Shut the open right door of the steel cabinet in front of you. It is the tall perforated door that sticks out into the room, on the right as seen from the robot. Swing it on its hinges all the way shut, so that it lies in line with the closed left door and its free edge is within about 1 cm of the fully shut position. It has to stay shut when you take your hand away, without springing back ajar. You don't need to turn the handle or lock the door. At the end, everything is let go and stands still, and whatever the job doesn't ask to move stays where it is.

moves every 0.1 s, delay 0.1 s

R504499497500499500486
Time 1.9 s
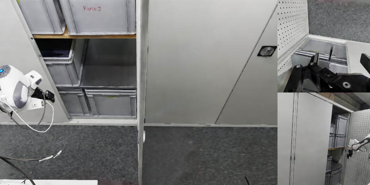C556 R380790422519597517402520492088e366680302

R507498494500499500486
R519495485501497499474
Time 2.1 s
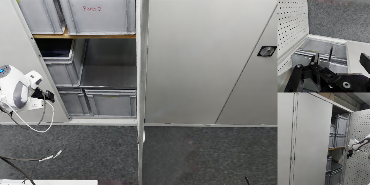C556 R380790422519597517402520492081e366680302

R529492476502494499484
R545487461503491498473
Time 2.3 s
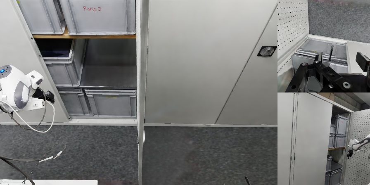C556 R382790422518597517402520492070e367680302

R556482449504489498480
R564479439505488497475
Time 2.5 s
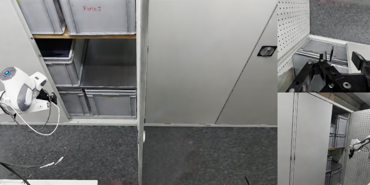C556 R389789418518597518403520488054e367680298

R566477433506487497484
R565477431507486497473
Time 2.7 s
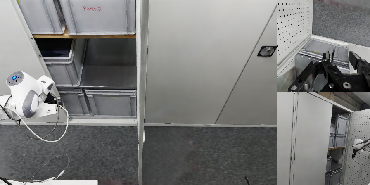C556 R399786411518596519404521484043e368681290

R564478431507485498480
R562479432507485498475
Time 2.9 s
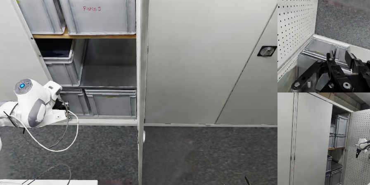C556 R411783403518596523405523479026e368683280

R561480433506485498484
R561480434505486498481
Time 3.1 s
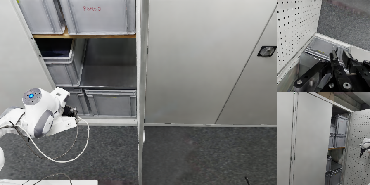C556 R422780394517595527407524474016e368687271

R560480435505486498488
R561480437505486498500
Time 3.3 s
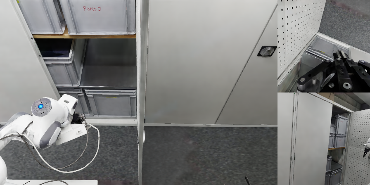C556 R432777385516594530408525469002e367690263

R563480439505487498500
R565479441505487498500
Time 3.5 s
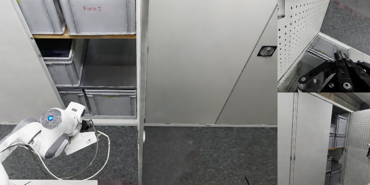C556 R442775377515593534411527464000e367694258

R567479442504487498500
R570479445504487498500
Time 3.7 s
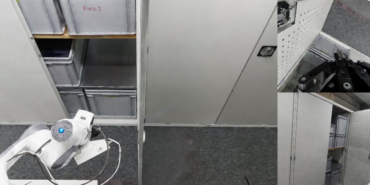C556 R452772368513592537413529460000e368697254

R571480447504487499500
R574481453504487500500
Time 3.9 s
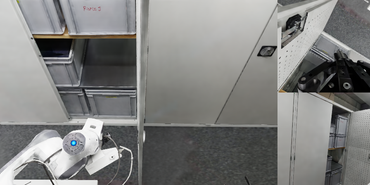C556 R463769359513591540415531457000e369698251

R576482459504487500500
R578484469504487502500
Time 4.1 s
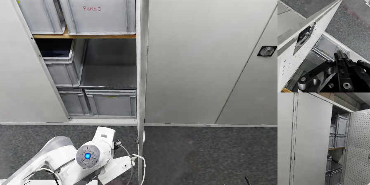C556 R475767352511590543418533453000e374700250

R580485476504487503500
R578487490504487507500
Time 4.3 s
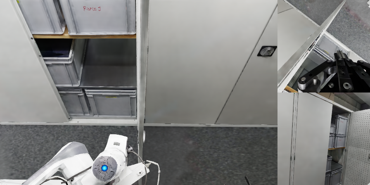C556 R486765346509588546420534450000e381701250

R575488500503487510500
R566489515503488512500
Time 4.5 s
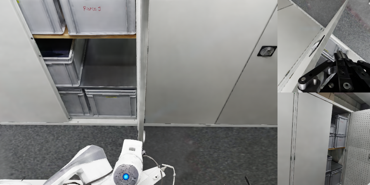C556 R494764344505588548422533448000e388702251

R559489525503488514500
R545489537504488515500
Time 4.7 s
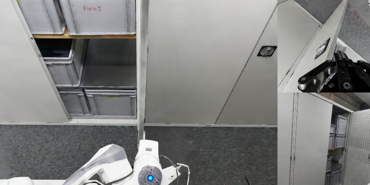C556 R506764345495587549423528443000e403705257

R534489544505488516500
R517490550508489518500
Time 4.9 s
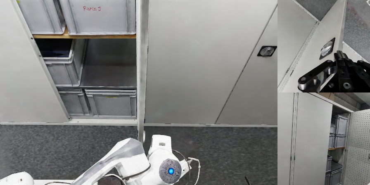C556 R512764351486586549424522439000e414707264

R504492552509489519500
R492494546510491520500
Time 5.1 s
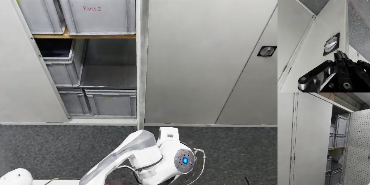C556 R514763358477584548426517435000e423711270

R485494539510493519500
R482493529509495517500
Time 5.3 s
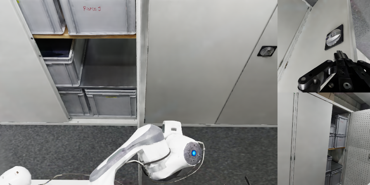C556 R512763364469582549428513432000e428714274

R482492521507496515500
R486491513506497511500
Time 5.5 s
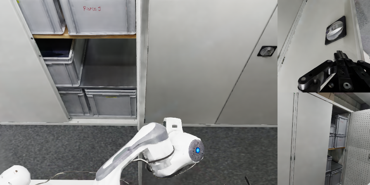C556 R508764370459576551430509429000e432718277

R490490509504498508500
R494490506503499506500
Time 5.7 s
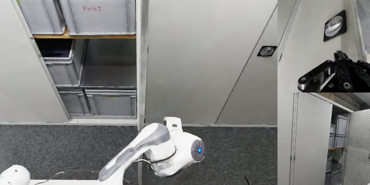C556 R506764371455573551431507428000e433720278

R497490505503500504500
R498490504503501503500
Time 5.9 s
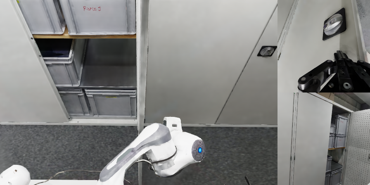C556 R505764372453572551431506428000e434720278

R499491504502501503500
R499491504502501503500
R499491504502501503500
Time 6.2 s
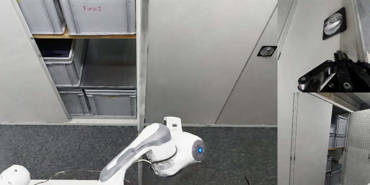C556 R505763372453572551431506428000e434720278

R499493503502500502500
R499495502
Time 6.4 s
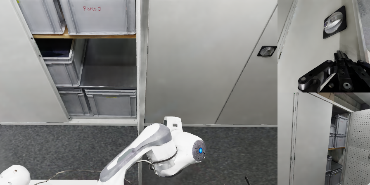C556 R505763372453571552431506428000e434721278

R499497502
R499499501
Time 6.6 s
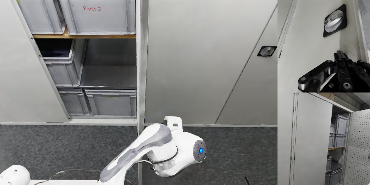C556 R505762372452570553430506428000e434721278

R500500501
hold
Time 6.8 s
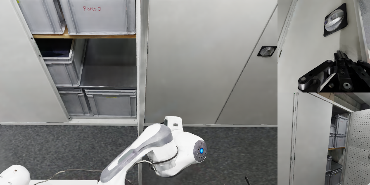C556 R505761373452570553431506428000e434721278

hold
hold
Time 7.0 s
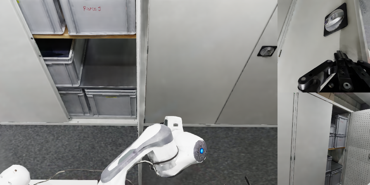C556 R505761373451570553431506428000e435721278

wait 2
R496500499
R491500499499500501500
R480500499497501502500
R470501498496501503500
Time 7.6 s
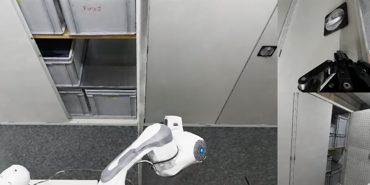C556 R505761373451569553431506428000e435721278

R451502498494501505500
R436503499493501506500
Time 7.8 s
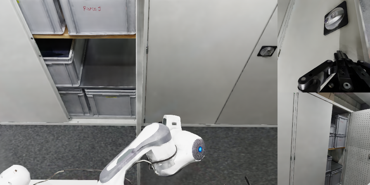C556 R502760373450569552430504428000e434721277

R417505502491503506500
R403507505489504506500
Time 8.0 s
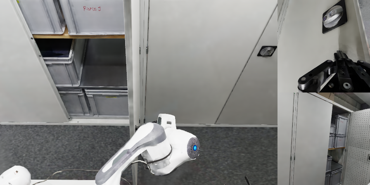C556 R497759374448568551430501428000e432720274

R393512510487504506500
R388516514486505506500
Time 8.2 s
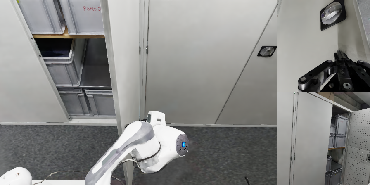C556 R486757375446567550430497429000e427717269

R389521521486506505500
R392524525486507504500
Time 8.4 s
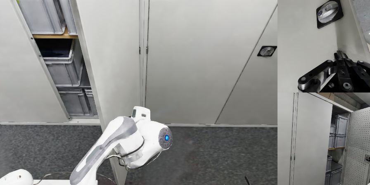C556 R467755378443568547429489430000e418711264

R398526530488508503500
R403526533489509503500
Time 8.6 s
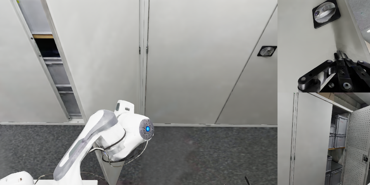C556 R451755383442569544429484432000e412707262

R408526538490510502500
R412525542491511501500
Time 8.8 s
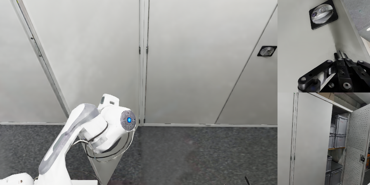C556 R436755388443570542427480434000e407704261

R416525547493511500500
R419524550493511499500
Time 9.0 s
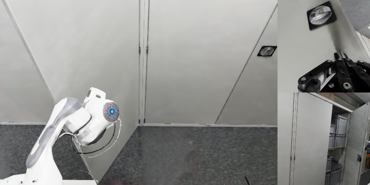C556 R423755396444571542425478438000e404701262

R424525553494511498500
R430524557495511498500
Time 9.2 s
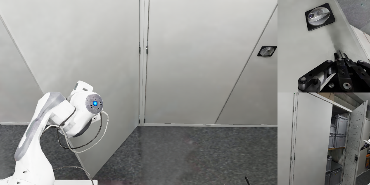C556 R413755402445572543423477441000e402699263

R437524561495511497500
R442524564496511496500
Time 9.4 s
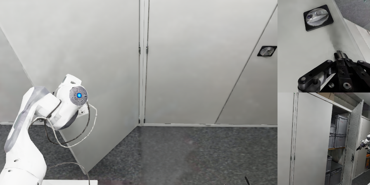C556 R398755412448573545420477445000e401695268

R449525565496512495500
R454525566497512494500
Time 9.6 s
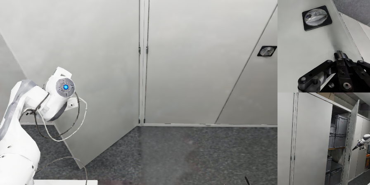C556 R390755420450573546418477448000e400693273

R462525567497512493500
R469523568498512492500
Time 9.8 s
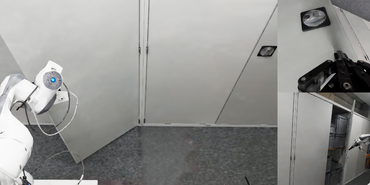C556 R378756431454574549415478453000e398688283

R477522569499512491500
R482522569499512491500
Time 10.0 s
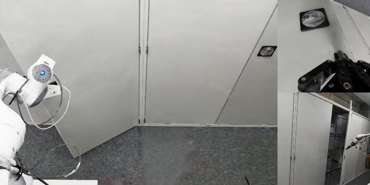C556 R373756438457575550413479455000e395686290

R487523569500512490500
R491523568500512489500
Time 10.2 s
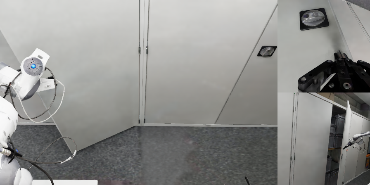C556 R366756448461575553411482459000e390683299

R496523567501512489500
R500522566501512489500
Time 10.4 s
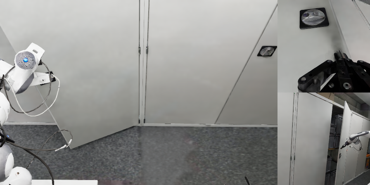C556 R360756459466576555408485464000e381681310

R504521564502512489500
R508521563502512488500
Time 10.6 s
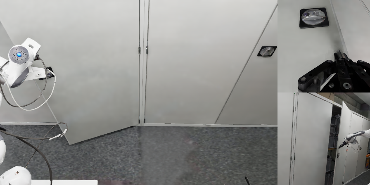C556 R356756468470576558406488467000e373681318

R511521560503511488500
R512520557503511488500
